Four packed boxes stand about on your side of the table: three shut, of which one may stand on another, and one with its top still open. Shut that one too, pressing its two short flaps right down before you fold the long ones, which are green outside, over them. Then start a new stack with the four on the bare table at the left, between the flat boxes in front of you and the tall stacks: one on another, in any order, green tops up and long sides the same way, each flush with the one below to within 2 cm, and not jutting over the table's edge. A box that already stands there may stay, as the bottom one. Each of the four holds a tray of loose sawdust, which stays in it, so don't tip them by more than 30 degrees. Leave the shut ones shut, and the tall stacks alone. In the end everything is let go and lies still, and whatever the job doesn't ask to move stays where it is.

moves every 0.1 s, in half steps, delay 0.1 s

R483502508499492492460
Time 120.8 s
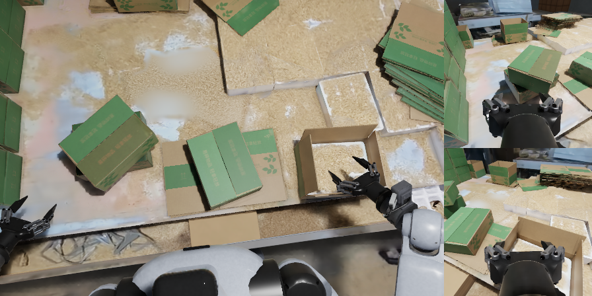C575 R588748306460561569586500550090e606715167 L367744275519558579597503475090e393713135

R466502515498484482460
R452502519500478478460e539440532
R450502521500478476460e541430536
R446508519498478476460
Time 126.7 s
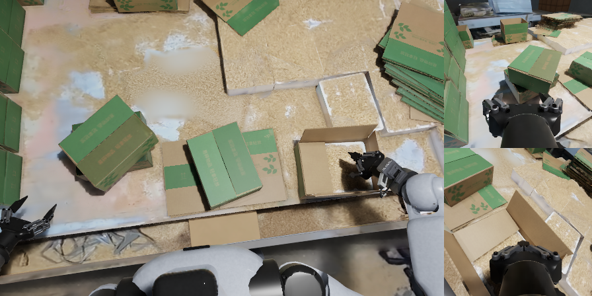C575 R605763319471577556556466576000e622695188 L367744275519558579597503475090e393713135

R569458511498502496500
R565468509
R565472509498502496500
R566490507498504496500
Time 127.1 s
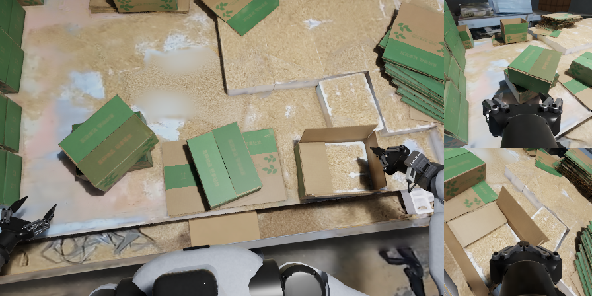C575 R619754320473579555556466576000e623694191 L367744275519558579597503475090e393713135

R563502508498502496500
R544526502
R524540502
R502554500
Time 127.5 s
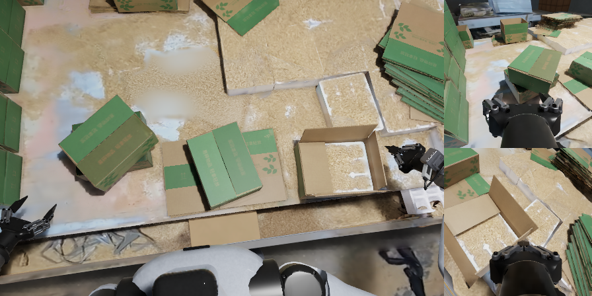C575 R629756321475580555556465575000e624694194 L367744275519558579597503475090e393713135

R492556499e502510502
R466546497e498512496
R448532497
R442538496
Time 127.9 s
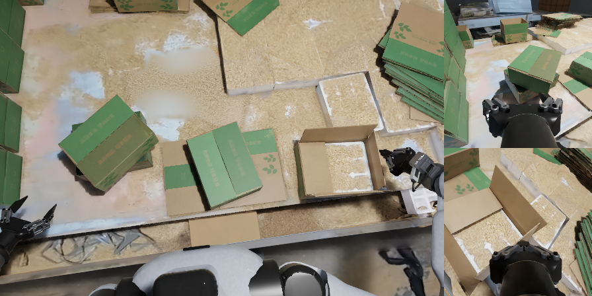C575 R626765321476580555557466575000e624695194 L367744275519558579597503475090e393713135

R444548494
R452558493
R460562494
R475542493
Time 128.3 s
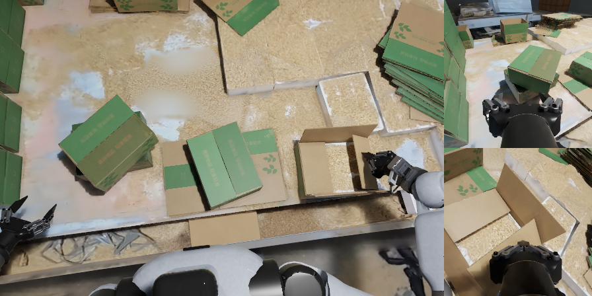C575 R617775321476580556557465575000e624695193 L367744275519558579597503475090e393713135

R482536496
R490538501
R490538497
R496520498
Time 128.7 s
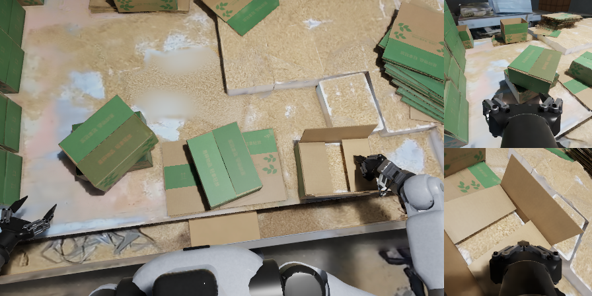C575 R614782320476580555556465575000e624695194 L367744275519558579597503475090e393713135

R498506500
R498474500
R498444500
R500456504
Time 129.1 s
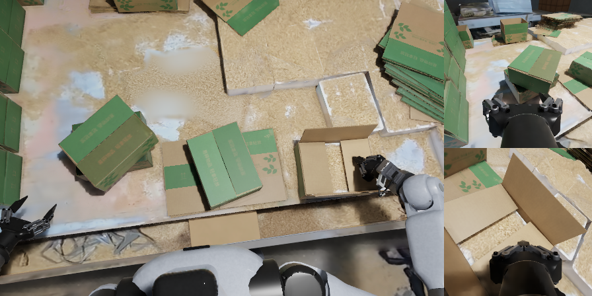C575 R613780320475580554556466575000e624695194 L367744275519558579597503475090e393713135

R500486504
hold
hold
R492486479496500502500
R486470460493500505500
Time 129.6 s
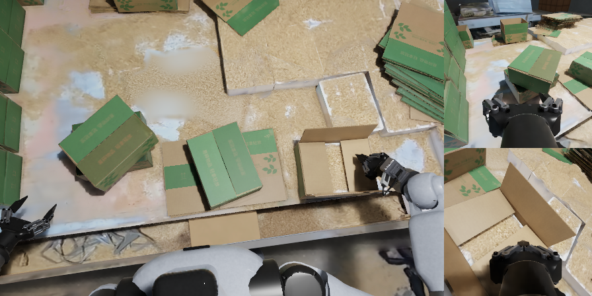C575 R613776319475580554556466575000e623695191 L367744275519558579597503475090e393713135

R485458454493500505500
R483458450493500505500
R481456450493500505500
R483458448493500505500
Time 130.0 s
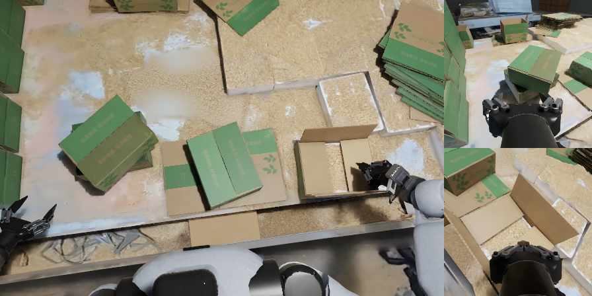C575 R610768309472582550558473577000e620694184 L367744275519558579597503475090e393713135

R480448438491500505500
R477440425489500507500
R478444435491500507500e472496457
R483456446493500505500
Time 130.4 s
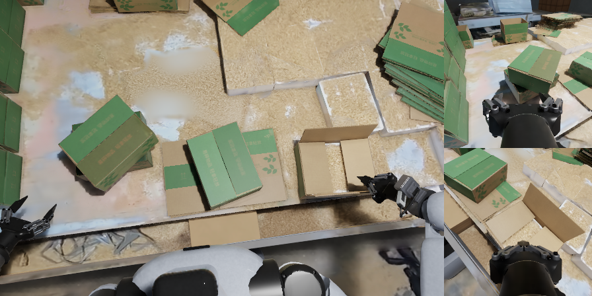C575 R605758295467584544559482579000e615693175 L367744275519558579597503475090e393713135

R485476446493500505500
R488494442493500505500
R490508445493500505500
R491514451494500503500e475476471
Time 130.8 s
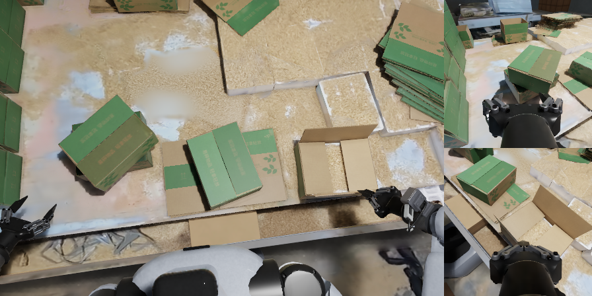C575 R602754282463584539560489579000e609692167 L367744275519558579597503475090e393713135

R493540473e487480487
R497564492
R496554498
R494526518
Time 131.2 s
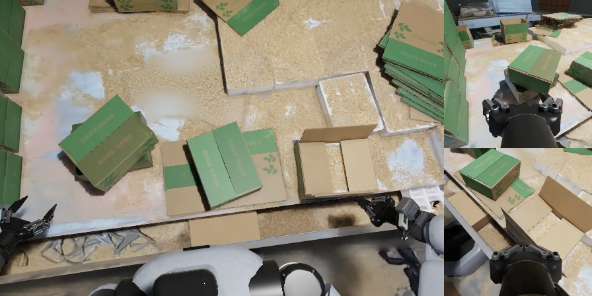C575 R601763278463585537560492579000e608690166 L367744275519558579597503475090e393713135

R496510538
R497498554
R498490562
R497500566
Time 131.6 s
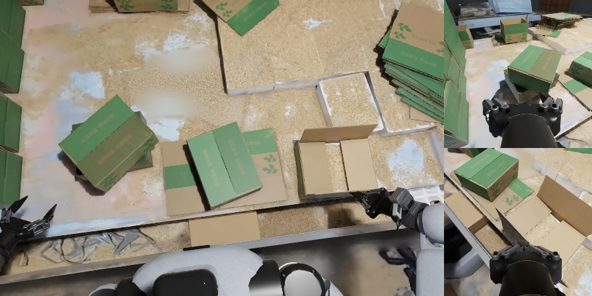C575 R600764286462585537560492580000e612691172 L367744275519558579597503475090e393713135

R499514566
R498532558
R499542554e529522553
R498554542e523522547
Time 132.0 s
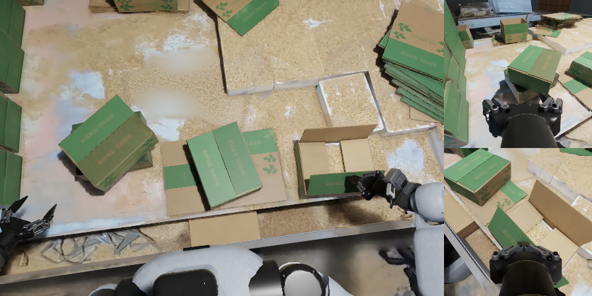C575 R599768299463585537560491580000e619692183 L367744275519558579597503475090e393713135

R500558538
R500538520
R501534510
R501538508
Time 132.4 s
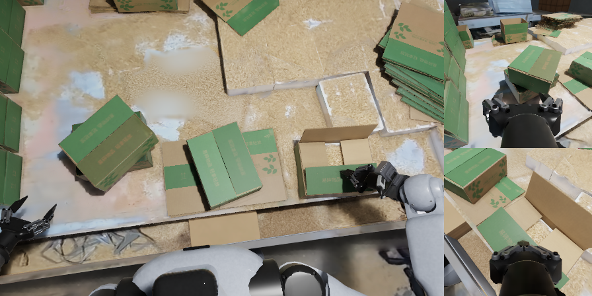C575 R599777305463585537560491580000e623695190 L367744275519558579597503475090e393713135

R502536504
R502516502
R502504502
R502474502
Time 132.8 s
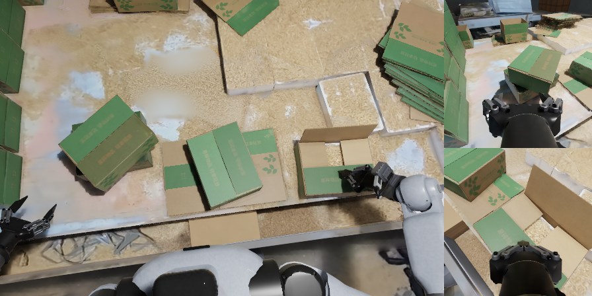C575 R599781306462585538560491580000e623695191 L367744275519558579597503475090e393713135

R502446502
R502458504
R502486502
hold
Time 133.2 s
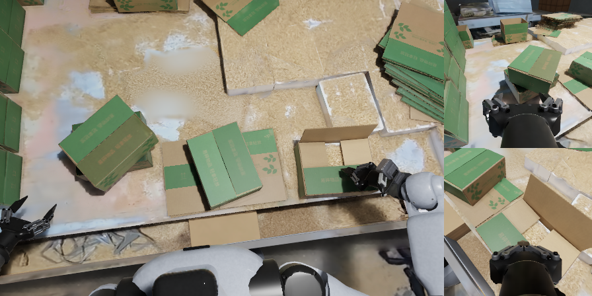C575 R599775306462585537560491580000e623695191 L367744275519558579597503475090e393713135

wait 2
R496486520498498500500
R490470537498496498500
R486460555500492496500
R486458557498492496500
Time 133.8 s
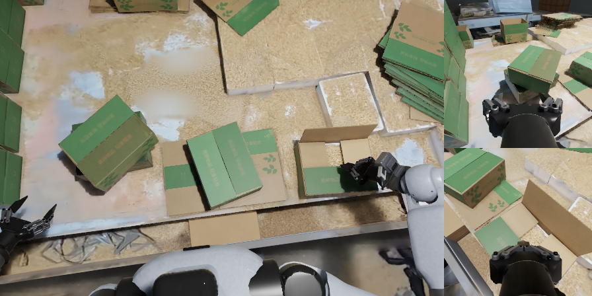C575 R597771310462586535558492581000e625695196 L367744275519558579597503475090e393713135

R485446569498492496500
R482438581498492496500
R484442577498492496500
R487450565500492496500
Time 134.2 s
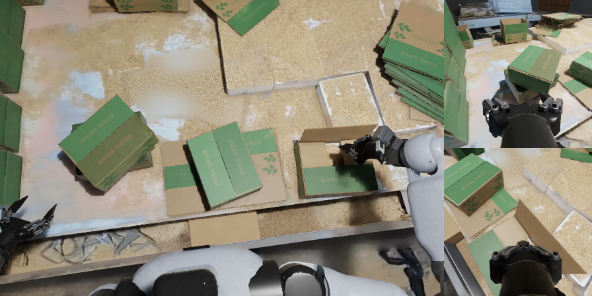C575 R593761324463588531552493585000e628695211 L367744275519558579597503475090e393713135

R490462557500494496500
R488468557498496496500
R486486563498494496500
R485500569500494498500
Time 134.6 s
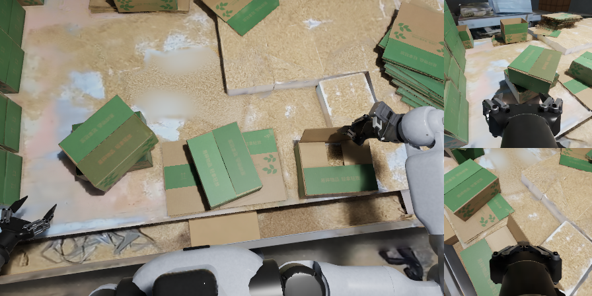C575 R591754335464589528548492587000e629694226 L367744275519558579597503475090e393713135

R491514553498496498500
R494524538
R498542520
R500560504
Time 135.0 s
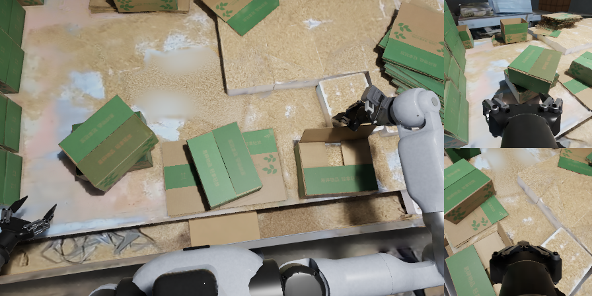C575 R588756345465590527546491588000e628694236 L367744275519558579597503475090e393713135

R503550486
R503532474
R503508454
R503496434
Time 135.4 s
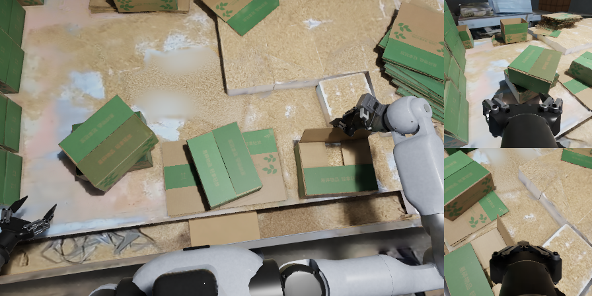C575 R589764342465590527546491588000e628694234 L367744275519558579597503475090e393713135

R503492434
R502504442
R500516442
R502534442
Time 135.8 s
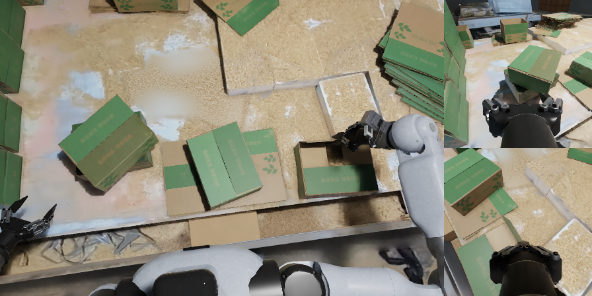C575 R590764330465590527546491588000e629694221 L367744275519558579597503475090e393713135

R499546446
R501556452
R500558460
R498538476
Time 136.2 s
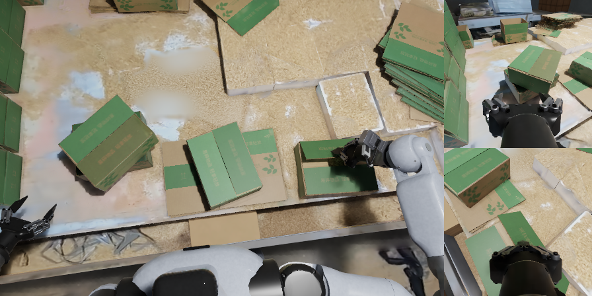C575 R591773320465590527546491588000e628693212 L367744275519558579597503475090e393713135

R497536488
R499540494e500510500
R499538490e500512500
R498514498
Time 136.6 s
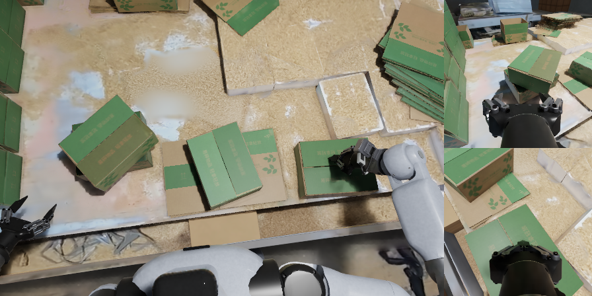C575 R590781317465590526546492589000e628694210 L367744275519558579597503475090e393713135

R500504500
R502476500
R502446500
R501456506
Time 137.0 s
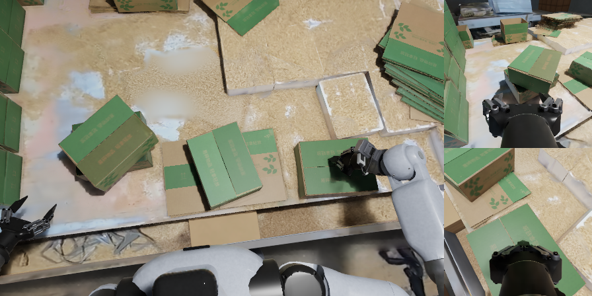C575 R591779316465590526546493589000e628694210 L367744275519558579597503475090e393713135

R499484506
hold
hold
R488500503502496502500 L502500502500500500460
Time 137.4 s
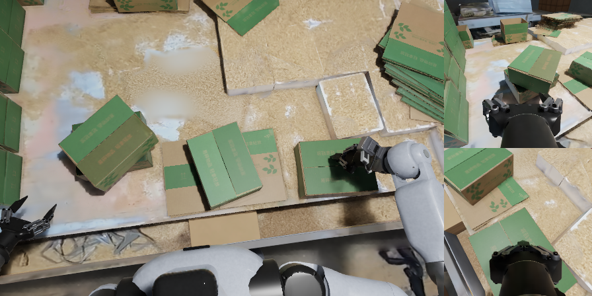C575 R591775317465590527546492588000e628695209 L367744275519558579597503475090e393713135

R476498504502492504500 L502500504500502500460
R469496505502492504500 L502502504500502500460e490460497
R467494507502492504500 L504502504500502500460e488448497
R477496506502494504500 L500506500496502502460
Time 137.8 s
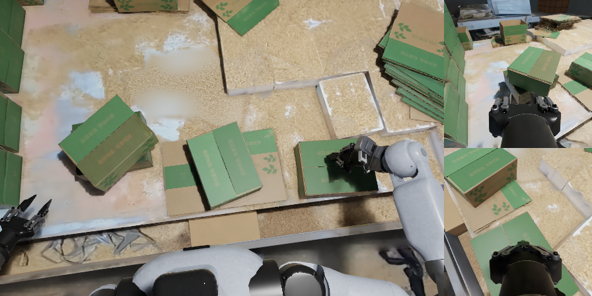C575 R587774317462589526542492590000e628695210 L368744276519558579596503474041e392710135

R477498506502494504500 L502502502498502502466
R473498507504494504500 L502500504500502500483
R471496509504494504500 L502502504e492462501
R469496507502494504500 L502502504e490452501
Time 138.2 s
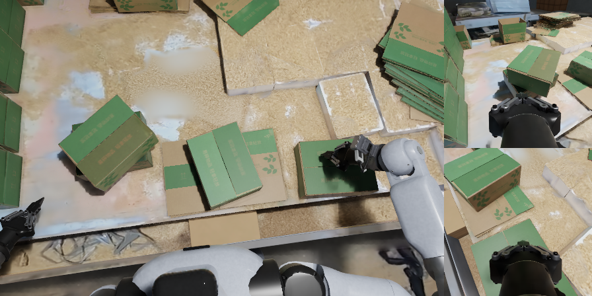C575 R581773318458587526539492592000e628695212 L368744277520558579596504473000e390705135

R469494509502494504500 L500506502498502502500
R469494507504494504500 L502502504
R469496507503494506500 L502502504
R467496507501494506500 L502502504500502500500e489472505
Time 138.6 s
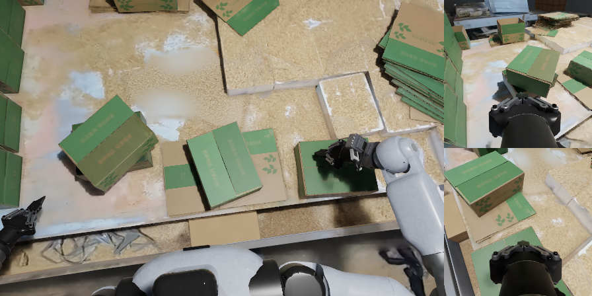C575 R576772319454585525536491593000e628695214 L368745277521558578596504472000e389700135

R469496509502494504500 L503502506e487466507
R471496509502496504500 L502504502498502502500
R469496507502496504500 L502502504
R469496507502496504500 L501500506500504500500
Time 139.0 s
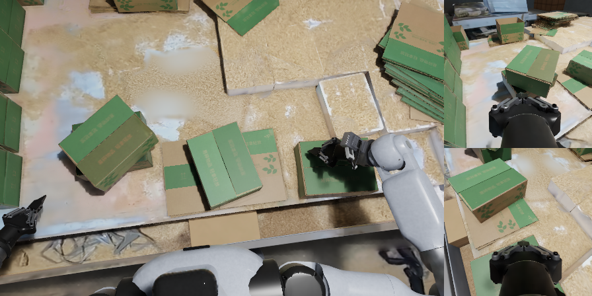C575 R570772321451584525533492594000e629695217 L369745278522559578596504471000e388696136

R469496507501496506500 L502502504
R469496507503496506500 L502502504e491484505
R471496507504496504500 L502502504498502502500e491482505
R469496505502496504500 L504502504
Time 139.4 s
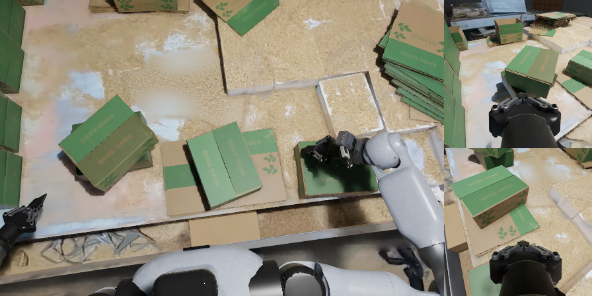C575 R565771322447581525531492595000e629695219 L369745279523559578595504469000e386695137

R467496507501498506500 L504502504
R467496507 L502502504500502500500
R469496505502498504500 L504502504
R469494505501496506500 L502502504500502500500
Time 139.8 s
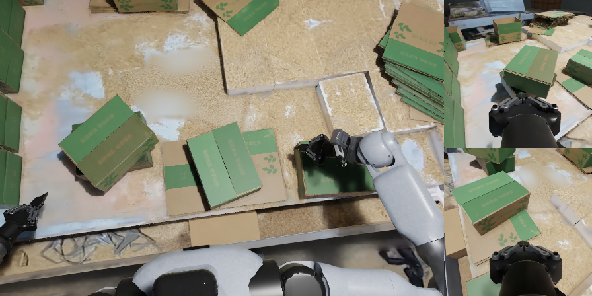C575 R559770323444579525531492595000e629695221 L370745280523559577595504468000e385694138

R469496507501496506500 L502502504500504502500
R469496509 L501502506
R471496507502500504500 L503502506
R469496505503498506500 L502502504
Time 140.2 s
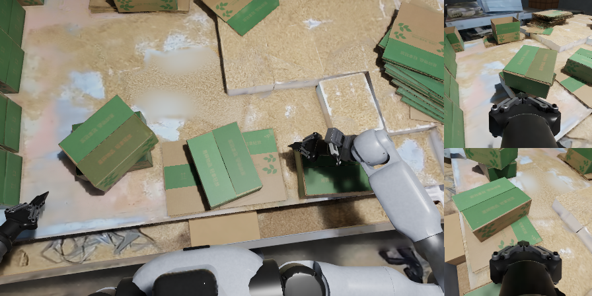C575 R553769325441577525530492595000e629695224 L370746281524559577594505466000e384694139

R469498505 L502502504498502500500
R469498505502498504500 L504502504
R467496505 L504502504
R469496505500500504500 L502502504500502500500
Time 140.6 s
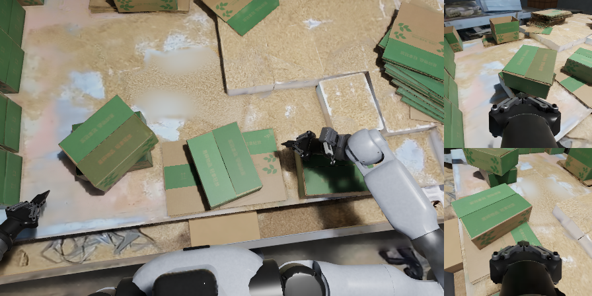C575 R547768326439575526529491595000e629694227 L370746282525560576594505465000e383694140

R467496505501498506500 L504502504
R471498505 L504502504500504500500
R469498505500500504500 L504502504
R467496505502500504500 L501502506
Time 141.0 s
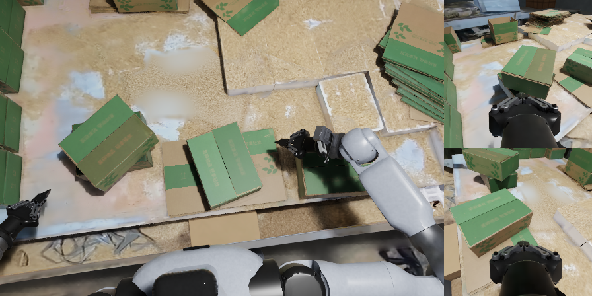C575 R541767327436572526529491595000e628694229 L371746283526560576593505464000e382694140

R470498503502498504500 L502502504500502502500
R470498503 L502502504
R469498505500498504500 L502502504
R469498505502500504500 L501502506498502500500
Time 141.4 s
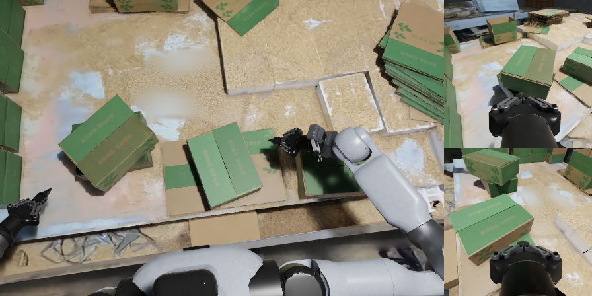C575 R535766328434571526529491595000e628694232 L371746284527560575593506463000e381694141

R471498505502500504500 L504502504
R468498503 L502502504500502500500
R467498505500498504500 L502502504
R470498503 L504502504500504500500
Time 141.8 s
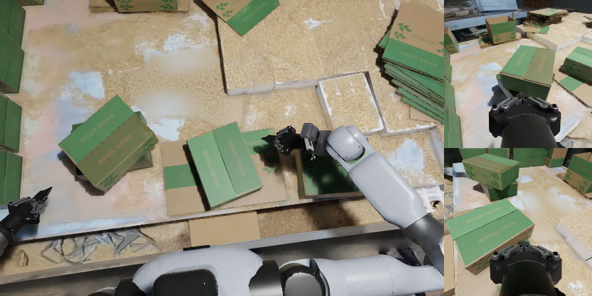C575 R530765330432569527529491595000e628694236 L372746284528560575592506462000e380694142

R471498505502500502500 L504502504
R469496505 L501502506
R468498503500498504500 L502504504500502502500
R469496505 L502504504
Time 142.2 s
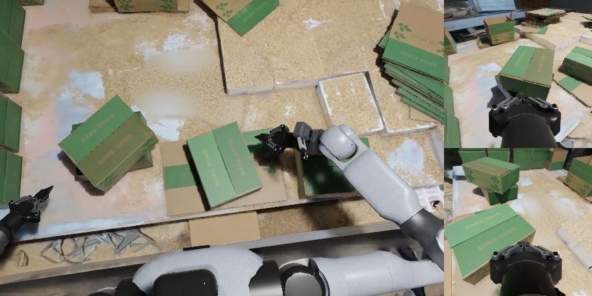C575 R524765331431567527529491595000e627694239 L372747285529560574591506460000e379694143

R473498505 L502502504
R473498507 L502502504498502500500
R469496507502500502500 L502502504
R467494505 L501502506500502500500
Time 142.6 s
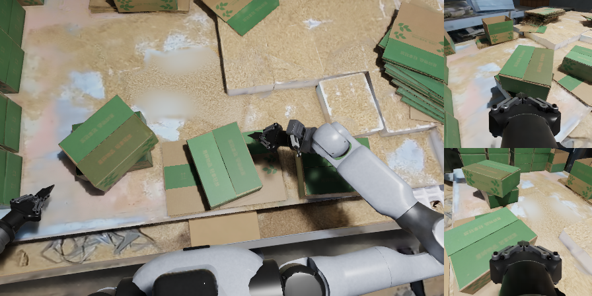C575 R518764332430566527529492595000e626694244 L373747286529561574591506459000e378694144

R470496503 L501502506
R469496505 L502502504500502500500
R469496505 L502502504
R469496505 L502502504500504502500
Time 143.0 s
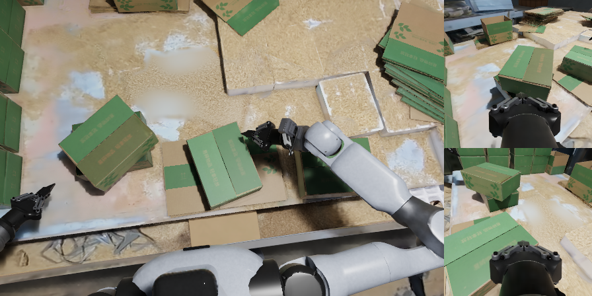C575 R513763333430566528529491595000e625694248 L373747287530561574590506458000e377694145

R469496505500498502500 L504502504
R469496505 L501502506
R471496507 L501502506
R471496507 L502502504498502500500
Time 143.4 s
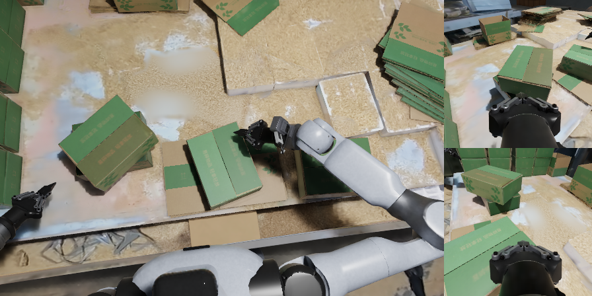C575 R506762334429565527528492596000e623694253 L374747288531561573590507456000e375694146

R471496507 L504502504
R471496507 L502502504500502500500
R471496507 L502502504
R471496507 L502502504500502500500
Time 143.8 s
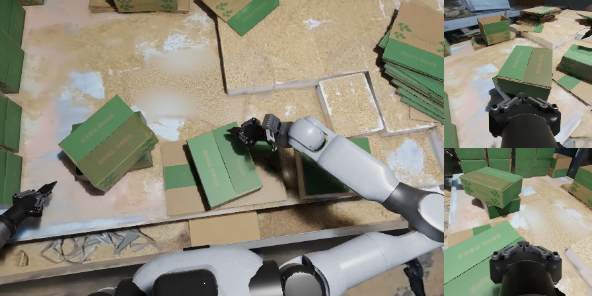C575 R501761335429565527528492596000e621694258 L374748289532561572589507455000e374693148

R473496507 L503502506
R471496507 L501502506500504502500
R471496509 L502502504
R471496509 L502502504
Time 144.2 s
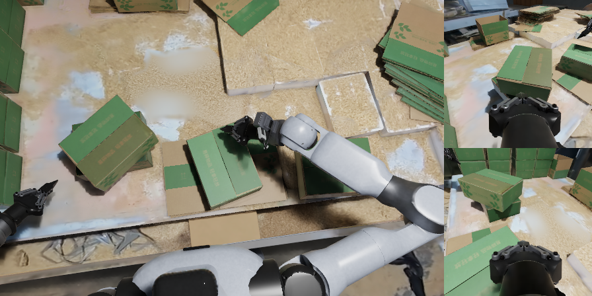C575 R495761336429565527528492596000e619693262 L374748290533561572588507454000e373693149

R473498509 L502500504
R473498507e485486525 L504502504498502500500
R473496507e483482524 L504502504
R473496509 L501502506500502500500
